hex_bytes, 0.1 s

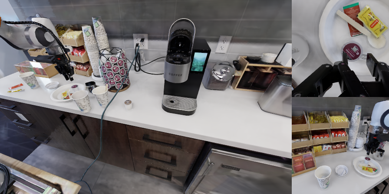R -529 380 713, 2 100 -3, -94 3 33, 37. Camera 495, -2 61 79, 100 3 0

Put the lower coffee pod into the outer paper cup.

7F87EE814800800800927
